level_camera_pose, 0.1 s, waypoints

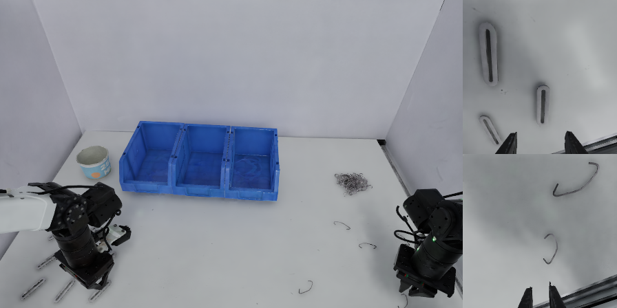R 384 641 315, -3 100 -2, 84 2 -54, 16. L -291 652 340, -3 100 -2, 84 2 -54, 43. Camera 706, 1 65 76, 100 -2 0
R596660329497600498584502446016 L427663335497600498584502446043

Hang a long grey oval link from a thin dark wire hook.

R598663329499600499583500444015 L428664335498600499583501445042
